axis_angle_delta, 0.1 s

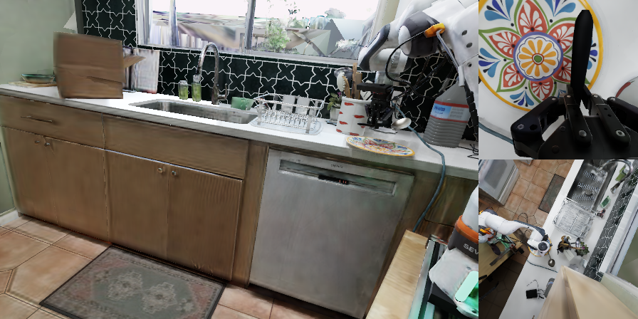R 550 397 84, -2 -2 -100, 40 92 -3, 20. Camera -715 113 286, 73 59 -35, 66 -75 10

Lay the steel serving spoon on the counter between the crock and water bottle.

position: 3.0 -3.3 0.4; rotation: 0.07 -0.03 1.00 19.6; gripper: 0.0
